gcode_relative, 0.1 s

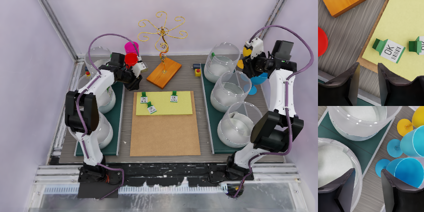R 427 -394 247, 74 25 -62, 48 -85 23, 41. L 441 145 109, 33 -58 -74, -89 -45 -5, 27. Camera -169 8 955, 49 2 -87, -1 -100 -2

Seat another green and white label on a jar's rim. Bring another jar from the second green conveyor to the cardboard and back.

T1 G91 G1 X0.0 Y0.0 Z0.0 A0.0 B0.0 C0.0 S40.1
T2 G91 G1 X-0.3 Y-4.1 Z-6.1 A0.6 B0.4 C-1.1 S26.1
